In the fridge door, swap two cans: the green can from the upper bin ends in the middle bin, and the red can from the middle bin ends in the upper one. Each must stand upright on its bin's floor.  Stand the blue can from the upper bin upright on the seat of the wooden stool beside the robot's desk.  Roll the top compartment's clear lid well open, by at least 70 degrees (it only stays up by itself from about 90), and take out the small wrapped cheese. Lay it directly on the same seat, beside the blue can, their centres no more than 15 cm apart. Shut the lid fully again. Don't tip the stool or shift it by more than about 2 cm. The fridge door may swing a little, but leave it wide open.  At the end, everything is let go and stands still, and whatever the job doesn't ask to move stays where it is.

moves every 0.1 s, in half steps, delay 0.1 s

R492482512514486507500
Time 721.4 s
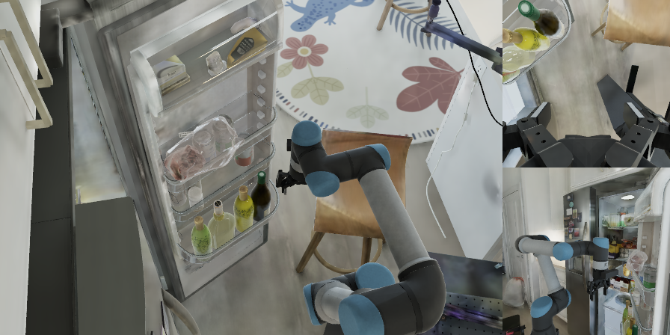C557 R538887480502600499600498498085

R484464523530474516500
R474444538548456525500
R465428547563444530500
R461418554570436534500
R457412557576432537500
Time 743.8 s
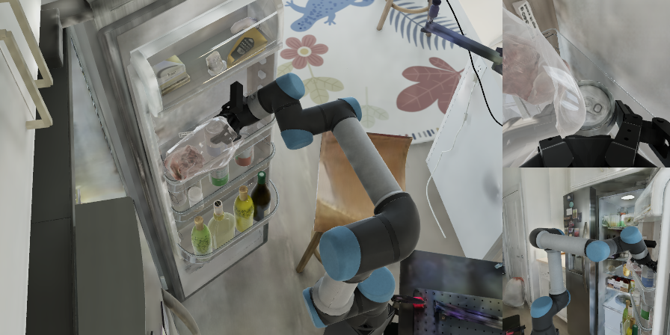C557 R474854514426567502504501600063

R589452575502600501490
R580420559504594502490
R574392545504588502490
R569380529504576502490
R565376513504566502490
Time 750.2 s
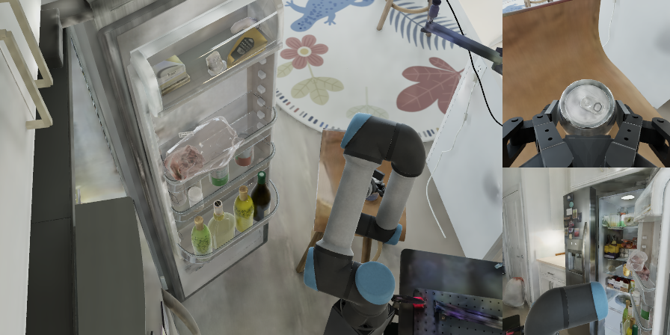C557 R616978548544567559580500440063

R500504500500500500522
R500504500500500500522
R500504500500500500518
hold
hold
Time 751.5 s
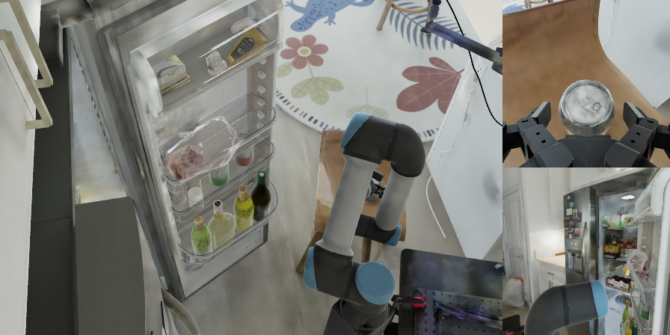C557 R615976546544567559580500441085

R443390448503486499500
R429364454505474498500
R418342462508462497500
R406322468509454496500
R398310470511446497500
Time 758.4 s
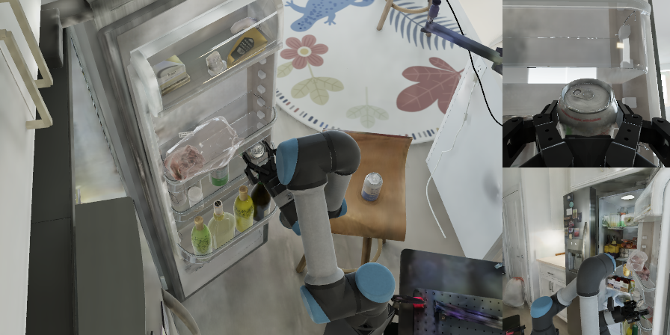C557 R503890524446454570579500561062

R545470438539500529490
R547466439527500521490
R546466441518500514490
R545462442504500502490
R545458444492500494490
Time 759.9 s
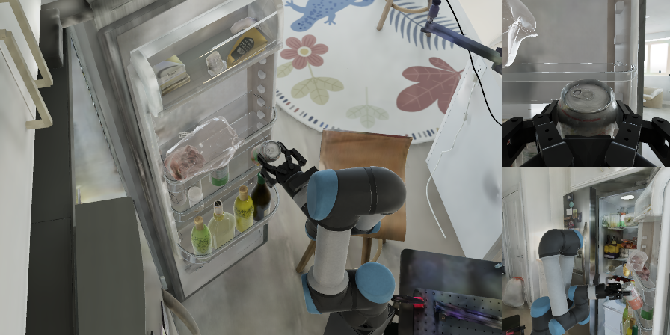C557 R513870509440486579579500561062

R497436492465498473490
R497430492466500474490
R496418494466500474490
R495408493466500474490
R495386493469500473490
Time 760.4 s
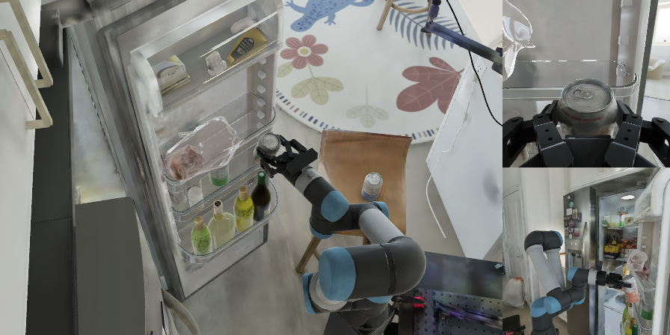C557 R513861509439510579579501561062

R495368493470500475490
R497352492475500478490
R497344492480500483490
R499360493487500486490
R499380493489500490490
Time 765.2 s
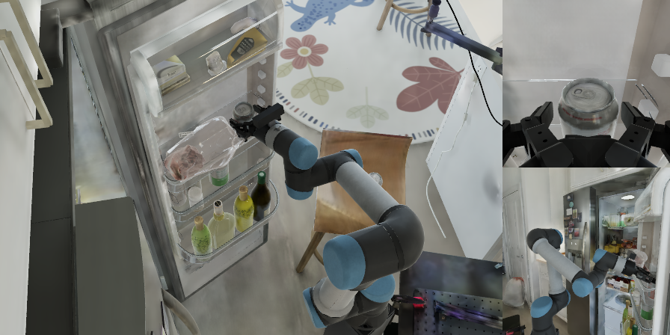C557 R494856532443534574579500561080

hold
hold
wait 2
R512490486
R525484470
R538476452
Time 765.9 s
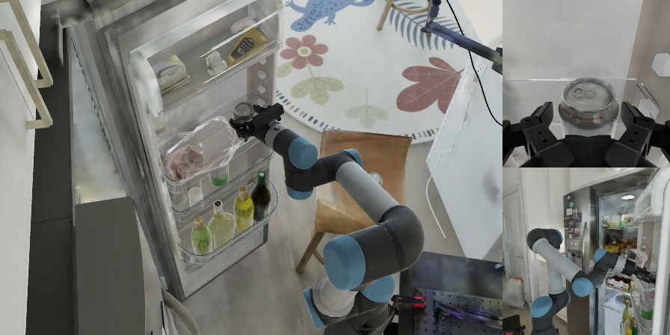C557 R494856531443535574579500561080

R548472437
R555462425504500502500
R558452418
R563432404508500506500
R568416391510500507500
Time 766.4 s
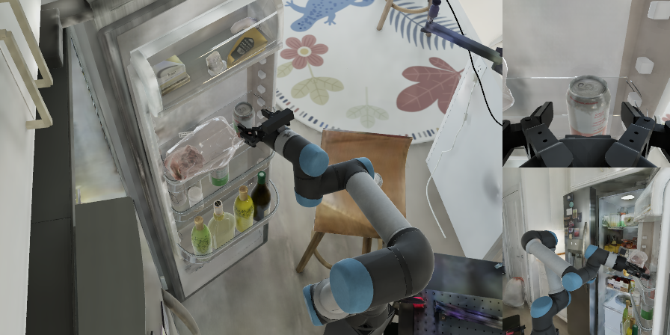C557 R501850522442533575579500561080

R560396387513500509482
R552382385515500510482
R529362396517500511482
R508344405516500513490
R481328423516500513500
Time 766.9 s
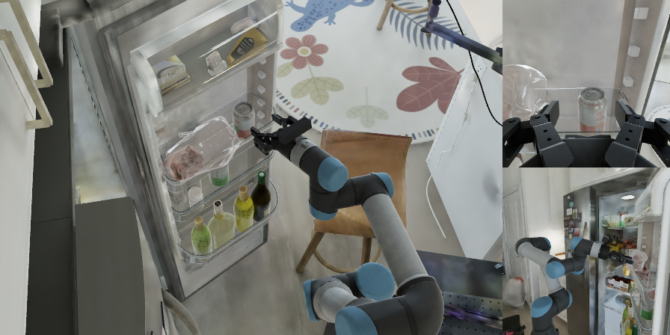C557 R509834506441525577579500561064

R461314435516500513500
R447308446516500513500
R437306452516500513500
R438320459514500512500
R441336465514500512500
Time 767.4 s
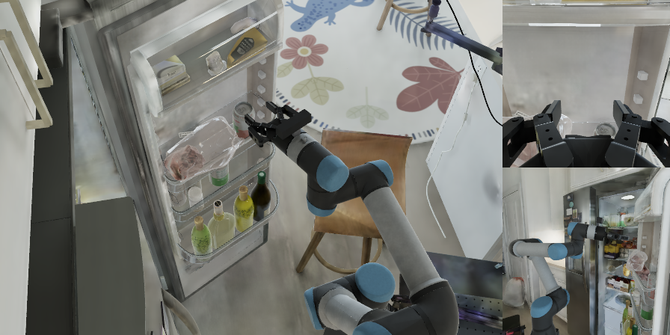C557 R503806497440515578579500561062

R451368473511500510500
R462396478510500507500
R473432486506500505500
R484460492
R491480495
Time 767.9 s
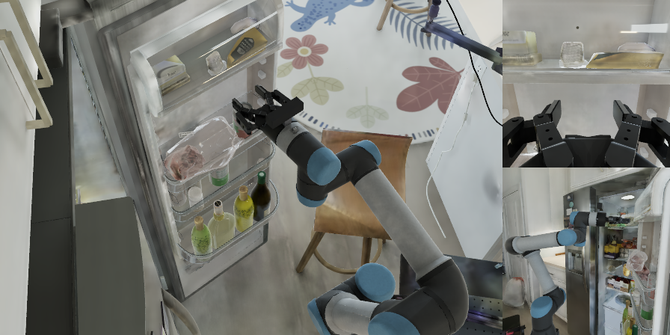C557 R497787492439507579579500561062

R496492498
hold
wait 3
R487500520
R476500537
R470498550502500501500
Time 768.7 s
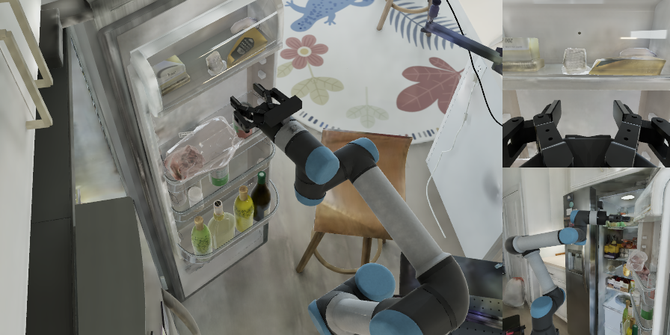C557 R495785493439507579579500561062

R465498554
R469498547
R474496538
R475496530
R478494525
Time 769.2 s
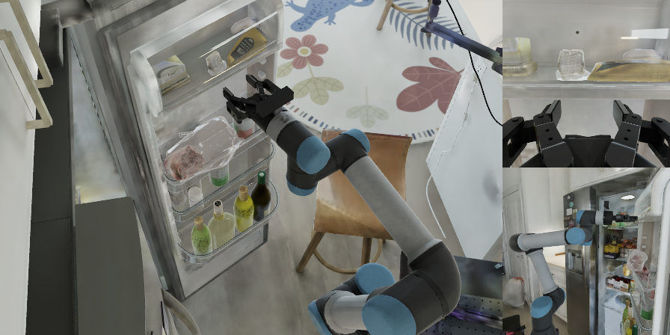C557 R491785500439506579579500561062

R477488515
R477484506
R477478497
R476476490
R480476483504500502500
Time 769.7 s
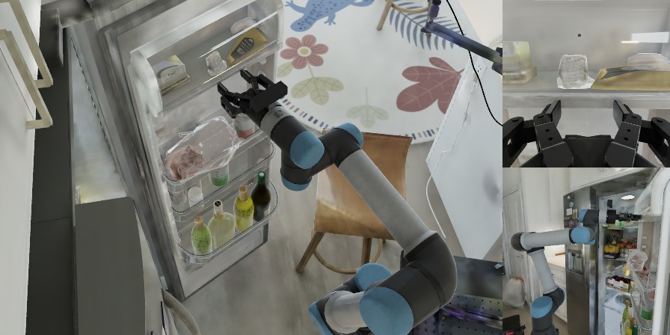C557 R487783502439506579579500561062

R482476477504500505500
R484472469508500506500
R486468466510500507500
R489458461512500508500
R492450460513500509500
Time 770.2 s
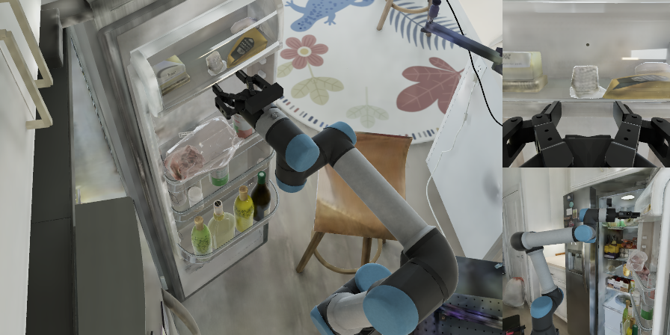C557 R484780498439502579579500561062

R497436462514500512500
R501424467516500513500
R503412477514500512500
R501404485513500509500
R496398498512500508500
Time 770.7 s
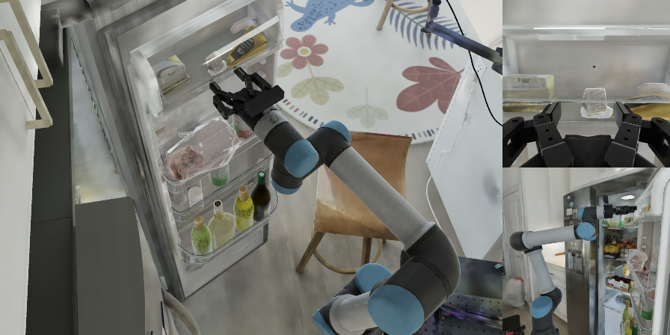C557 R484770493439493579579500561062

R491396509510500507500
R484402519508500506500
R479410527507500504500
R475422532
R474434534
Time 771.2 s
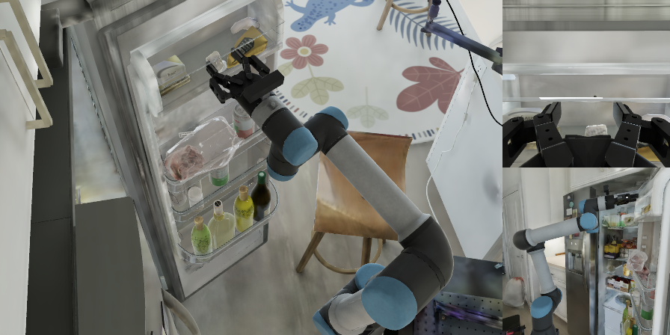C557 R482755495440487579579500561062

R483450525499500497500
R494464515494500495500
R513488496482500486500
R530510482473500479500
R539542477457500466500
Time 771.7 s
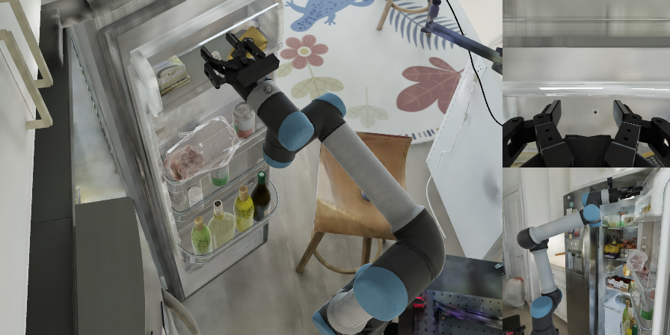C557 R480748497439490579579500561062

R544566475442500455500
R541580481437500452500
R539586486435500451500
R532578490443500457500
R526568493451500464500
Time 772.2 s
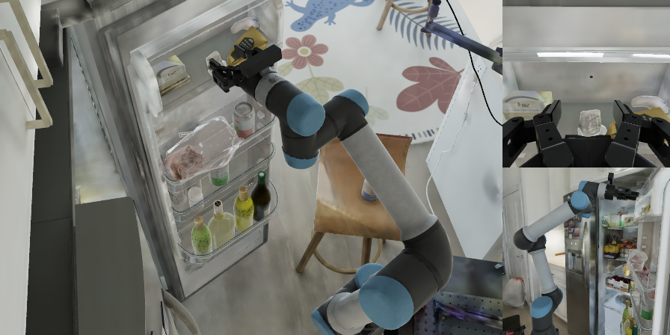C557 R485757495441525577579500561062

R519548494467500476500
R513530497479500485500
R507516499488500492500
R504508500496500495500
R502504501
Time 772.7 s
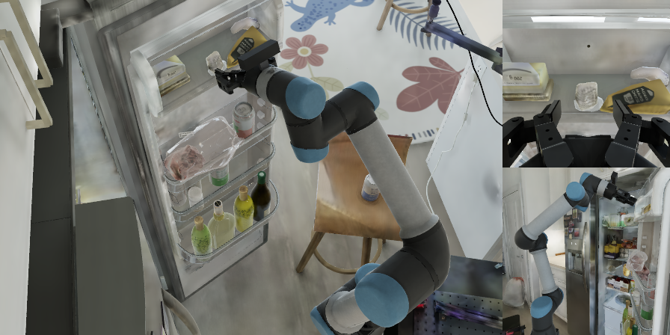C557 R488764494445544571579500561062

hold
hold
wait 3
R502502510500482500490
R504502518500462500490
R505504525500446500490
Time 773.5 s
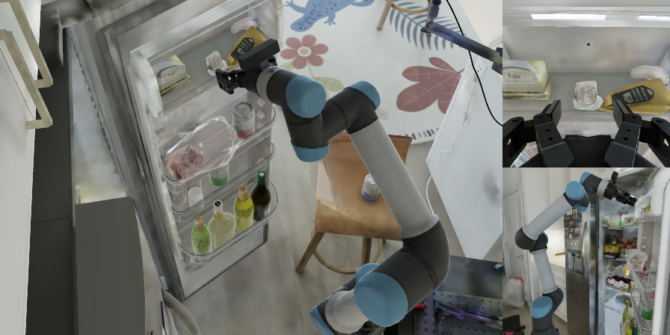C557 R488764495444545570578500563062

R508504529500434500490
R501506528499438502500
R497508528499444502500
R481514528501460503500
R464522531501474503500
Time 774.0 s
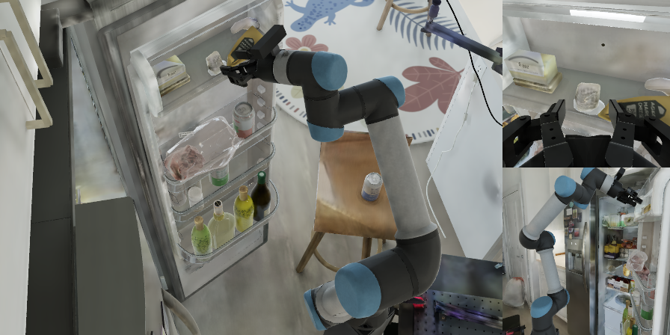C557 R488766499427546550556500583052

R458524530501486503500
R454526528500494500500
R456526525
R457526523
R458526521
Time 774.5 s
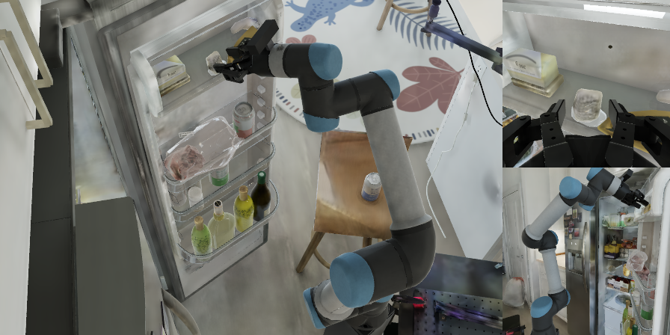C557 R483769504423545544549500587052

R460526520
R470520514
R478514509
R487508504499498502460
R492506503499498502460
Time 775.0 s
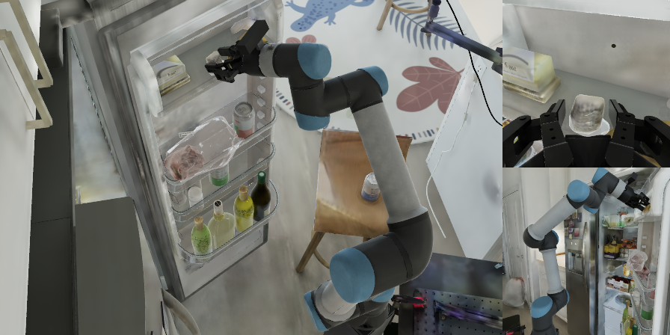C557 R478772506423546544549500587052

R496504500499500502460
R496504500
R498504499500500500462
R498502499500500500464
R498502499500500500465
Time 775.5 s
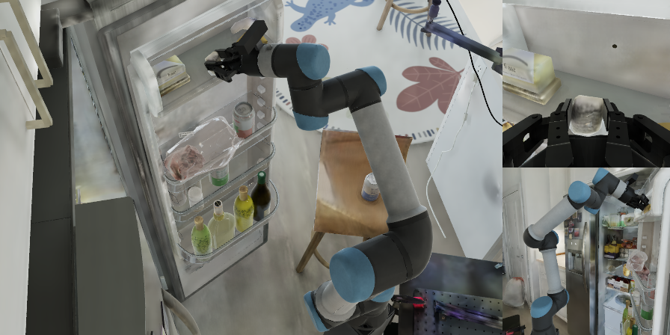C557 R477772507422545544549500587035

R500502500498500499465
hold
R506490496
R511476492
R528472481
R543468468
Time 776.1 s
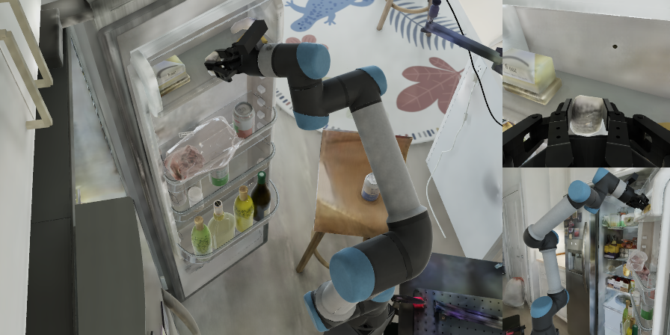C557 R477771506422545544549501587035

R574474453500502500490
R601478439502506501490
R619490435502510501490
R629500438503514499490
R615506447503514499490
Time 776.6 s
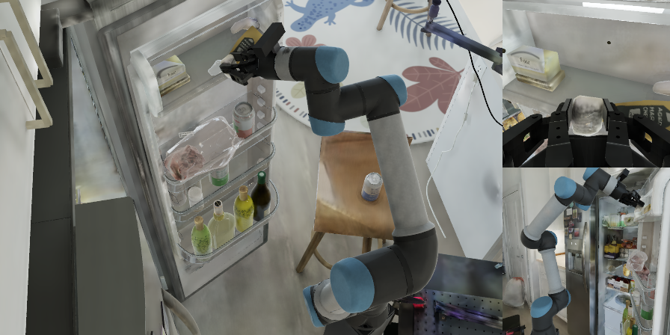C557 R489768500423545545551501586035

R599508456501514498490
R567506470500510500490
R542504479500506500490
R524500488
R513498493
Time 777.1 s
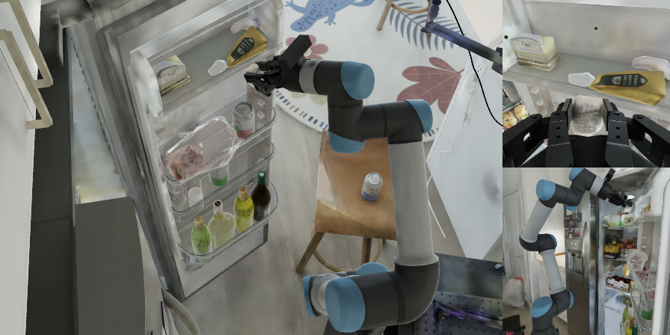C557 R502769494426546550556500583035

R506498496
R504498497
R502498496
hold
hold
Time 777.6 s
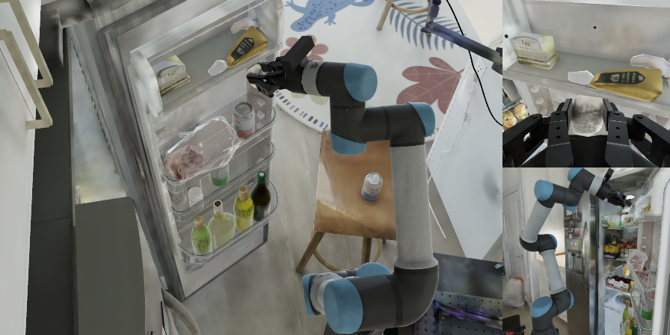C557 R503769494426545550556500583035

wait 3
R517514506500508500490
R534530513500516500490
R564560524498530499490
R593586534496542498490
R622614543497554496490
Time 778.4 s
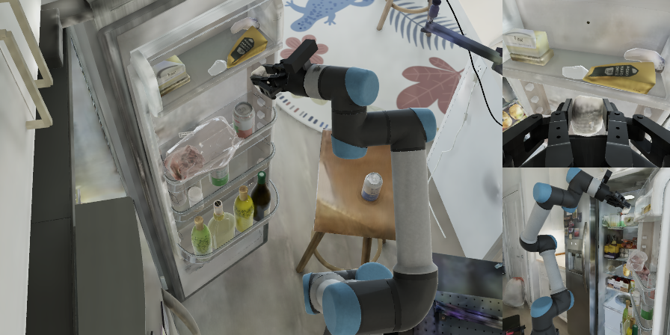C557 R507773495429546554561500579035

R643632551496564495490
R652650554496568495490
R655660557495570497490
R652672558495568497490
R645680559495566497490
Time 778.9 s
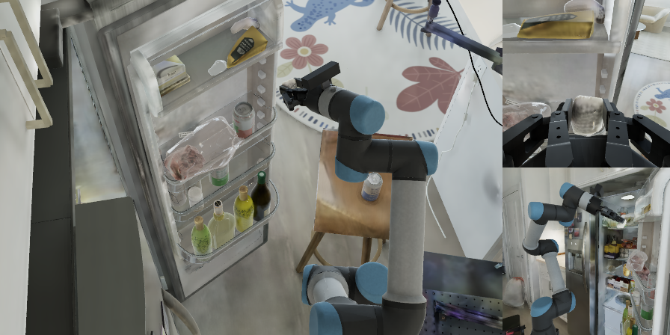C557 R527792502451548572583500556035

R636688559495560497490
R625694558496556498490
R614702559496550498490
R603706558496546500490
R594710557496542500490
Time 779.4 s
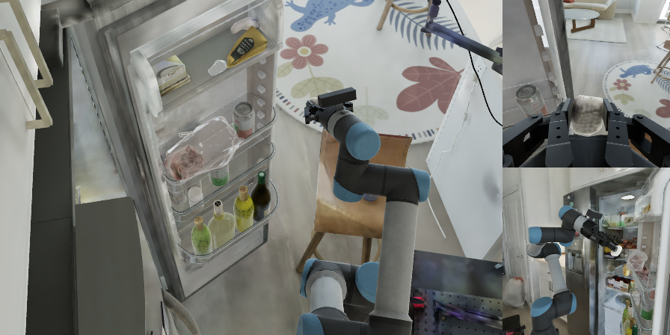C557 R547820511475551582596500529035

R588714557496540500490
R583716556496538500490
R582718556496538500490
R580718555496538500490
R576718553496538500490
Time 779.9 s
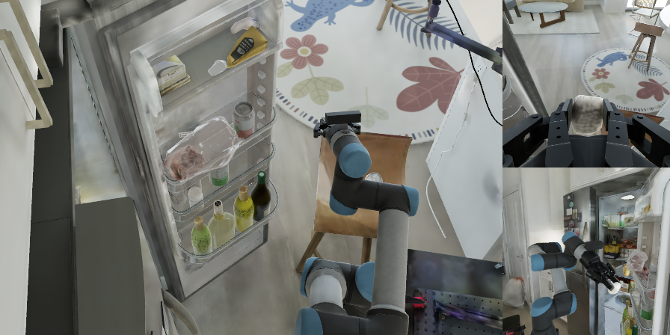C557 R560852520493553585600501508035

R573720551496538500490
R569722549498538499490
R567724546498538499490
R563724544501540498490
R559726539503540499490
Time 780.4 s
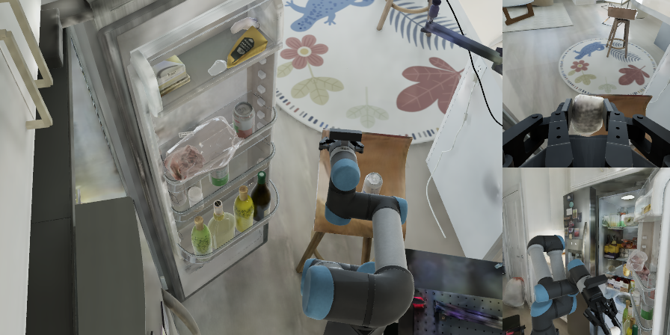C557 R571885529510554583599500488035

R554726535504542497490
R549726532506542496490
R546728528508542497490
R541730526509544496490
R539732525511544497490
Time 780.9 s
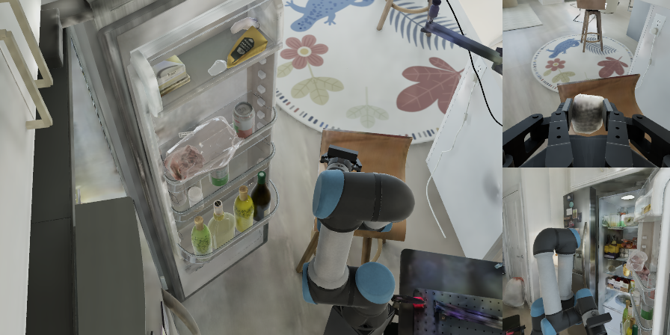C557 R580918536528552580594499467034

R537732524511544497490
R536732525511542497490
R535722527509536496490
R535712529508530497490
R534700534506522496490
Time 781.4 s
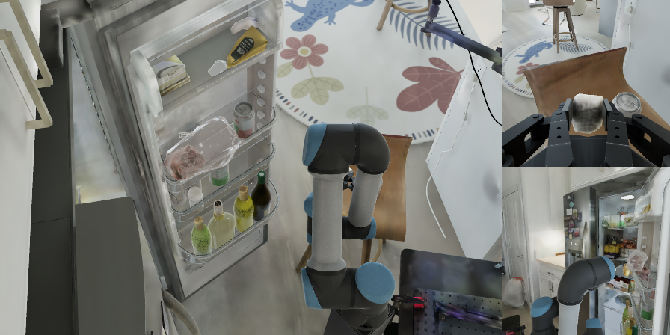C557 R586952541546548575585500447033

R535692536505514498490
R534676538503508499490
R533662537
R527632530
R521606524
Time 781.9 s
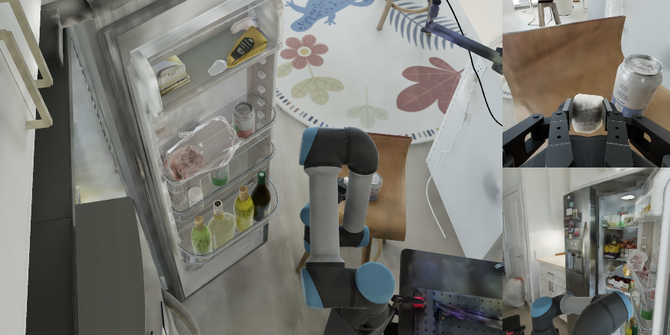C557 R590980547552546572581500441033

R514580516
R509562509
R504550505
R504544502
R502532501
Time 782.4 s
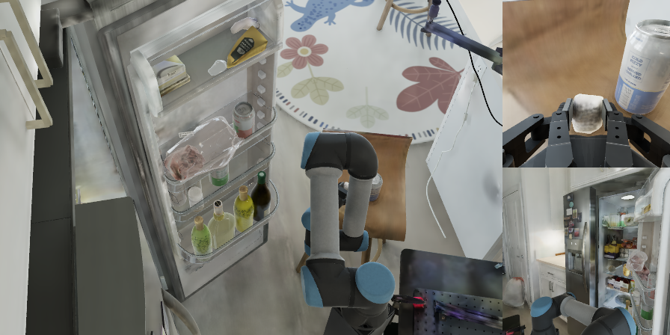C557 R593992549553546572581500441033

R502522501
R500512500500500500523
R501510498500500500523
R499510497498500499523
R500510496497500501523
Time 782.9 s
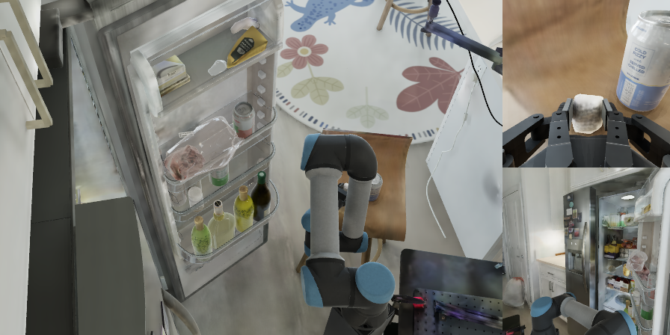C557 R593994550553545572581501441036

R500510496497500501517
R499508497
R499506497
R501504498
hold
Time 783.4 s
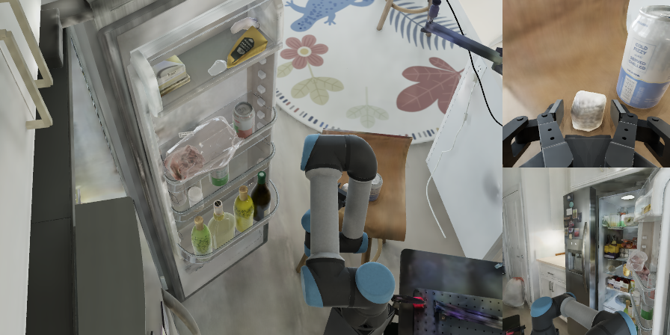C557 R593995549553546572581500441056

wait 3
R489484486
R481470472
R467446458
R458426447
R458396451501494503500
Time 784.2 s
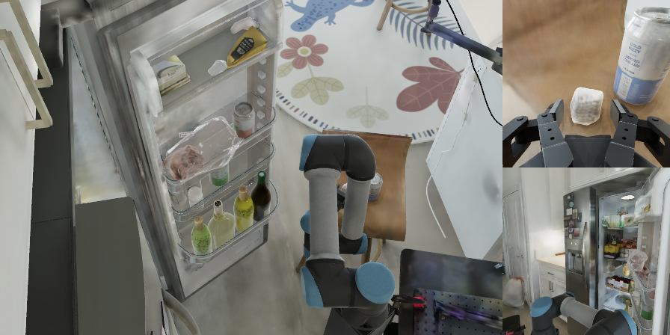C557 R591993546553546571581500441056

R458374458500490504500
R463340472500482509500
R466314483499478511500
R469292491498474512500
R472280493497470514500
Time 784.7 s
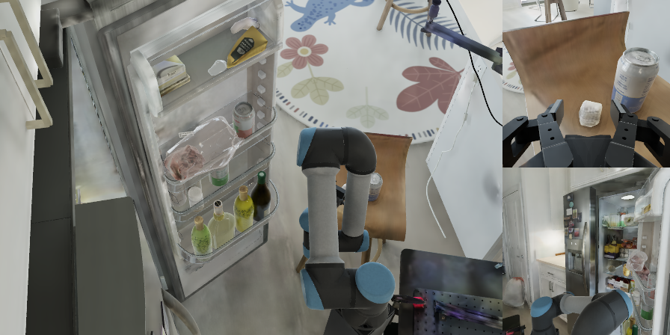C557 R585973541547548574584502446056

R472272493497470514500
R472270493498470517500
R469270486497470519500
R464270482499472520500
R457272474500474522476
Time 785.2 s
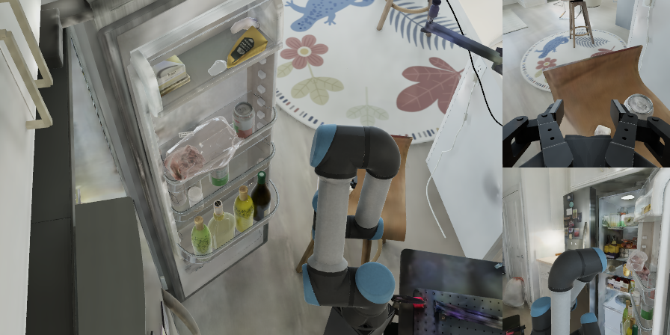C557 R581940540531553579591509459056

R451274468501476525476
R441276461501478530476
R436278454501480532490
R428280447502482535490
R424282443503486538500
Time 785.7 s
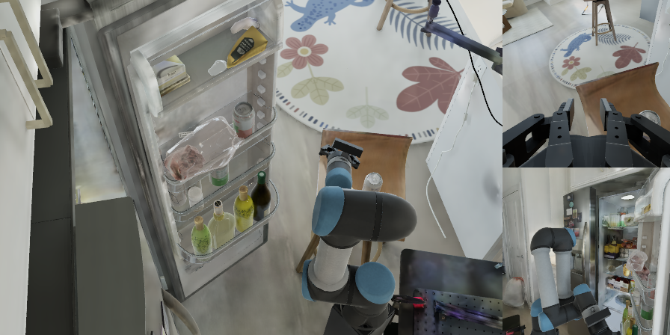C557 R574907537513557581593521470032

R418284436504488540500
R412286430505490543500
R410288426506492546500
R406290425506492546500
R403292423505492547500
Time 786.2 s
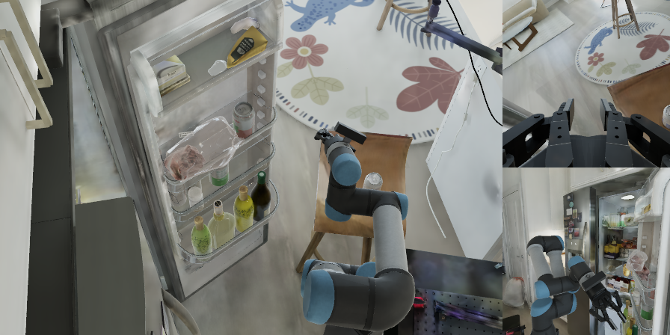C557 R562876528496556583588541476032

R403292423505494547500
R401292422505494547500
R402292420505494547500
R402292420505494547500
R403292421505492547500
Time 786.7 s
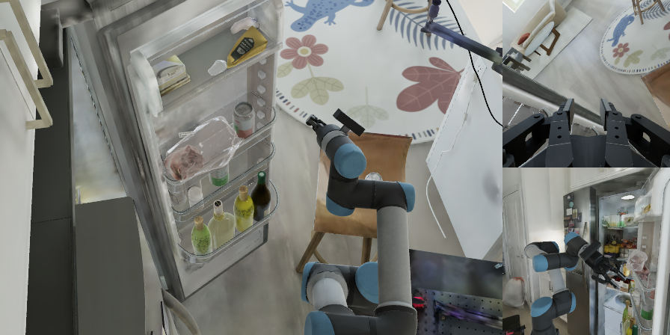C557 R547846517480552583576562480032

R403290421505492547500
R403290421505492547500
R400290424503492547500
R398292427503494547500
R395294433502494544500
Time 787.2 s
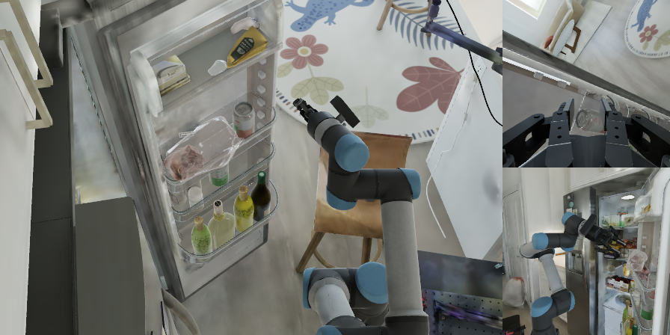C557 R533815507465543583559579483032

R393294438500494543500
R390296448499494542500
R385296452497492541500
R382298459496492538500
R378298466494492537500
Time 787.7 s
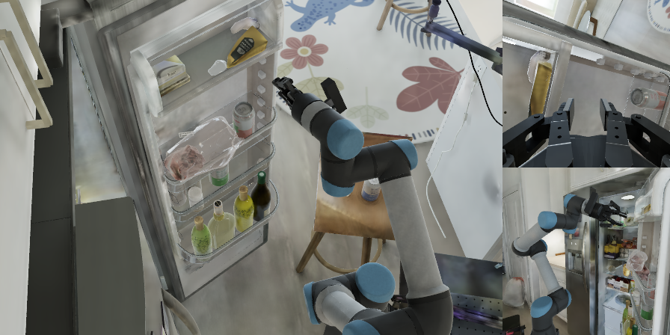C557 R517785498454535582540590484032

R374300473493492535500
R371304479492492534500
R380320483492492529500
R387336487493494528500
R409366489493494521500
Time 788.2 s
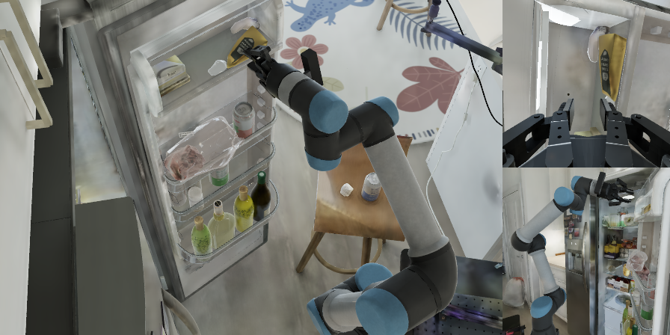C557 R498756495445529578524595482032

R428392492495496518500
R452426493496498512500
R471454494498498508500
R485474494
R494484495
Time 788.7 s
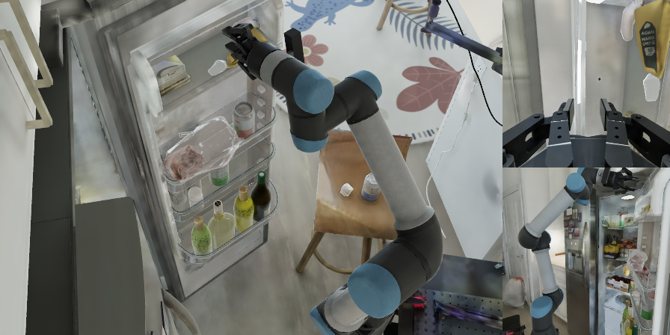C557 R488742495441526577516596479032

R498490495
R500492496
R500494496
R502496496
hold
